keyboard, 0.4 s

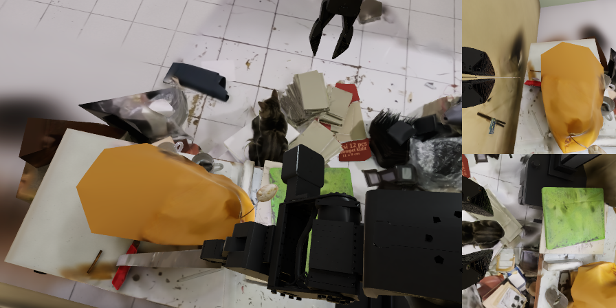R 261 742 608, -15 87 -46, -99 -10 12, 49. L -34 538 50, -54 84 6, 81 54 -22, 2. Camera 1050, 0 92 38, 100 0 0

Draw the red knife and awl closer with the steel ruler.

L> d15 r20 s4 k1 l4 x2
